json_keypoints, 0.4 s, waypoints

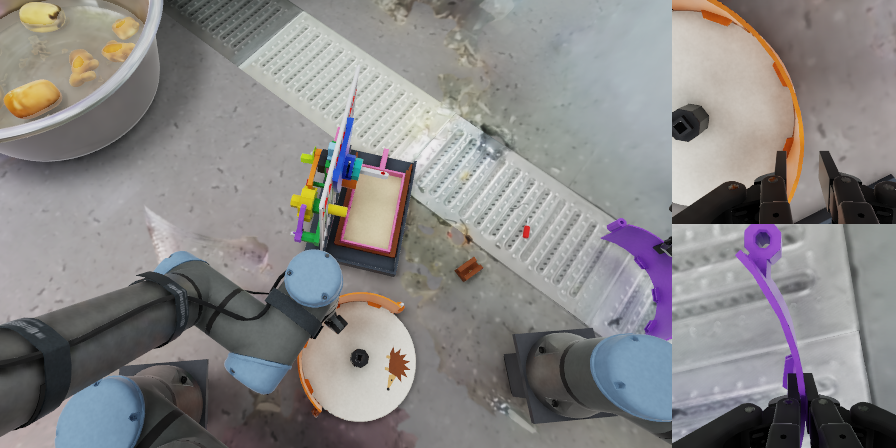R 248 -718 103, 0 0 -100, 54 -84 0, 5. L 160 85 146, 0 0 -100, 75 66 0, 24. Camera 43 84 973, 34 -6 -94, -8 -100 3
{"right": {"points": [248.2, -718.0, 222.6, 241.2, -707.5, 102.6, 254.8, -728.4, 102.6]}, "left": {"points": [159.9, 85.1, 266.4, 176.3, 99.6, 146.4, 143.4, 70.7, 146.4]}}

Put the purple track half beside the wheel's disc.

{"right": {"points": [248.8, -718.3, 232.5, 243.4, -710.1, 112.5, 254.3, -726.9, 112.5]}, "left": {"points": [159.7, 85.2, 266.4, 175.9, 99.4, 146.4, 143.6, 71.0, 146.4]}}
